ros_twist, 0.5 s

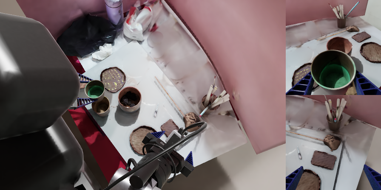R 316 -182 188, 71 21 -68, 28 -96 0, 102. L 204 125 152, 82 -47 -34, -50 -87 -1, 62. Camera 124 -250 1208, 19 24 -95, 81 -58 1

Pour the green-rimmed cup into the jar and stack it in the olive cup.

right_twist: {linear: {x: 0.000, y: 0.000, z: 0.000}, angular: {x: 0.00, y: 0.00, z: 0.00}}
right_gripper: {position: 0.103}
left_twist: {linear: {x: -0.005, y: -0.048, z: -0.040}, angular: {x: 0.00, y: 0.00, z: 0.00}}
left_gripper: {position: 0.060}
